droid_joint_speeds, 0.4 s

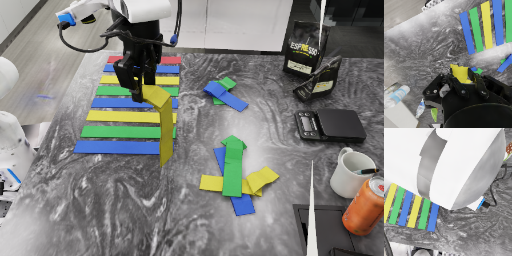R joints -22 -7 -5 -95 -3 89 1, 452 -248 319, -1 -5 -100, 49 87 -4, 50. Camera 472 -766 711, 11 71 -70, 99 -14 1

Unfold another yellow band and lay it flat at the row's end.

[0.01, -0.01, -0.01, -0.01, 0.01, 0.01, 0.01, 0.89]
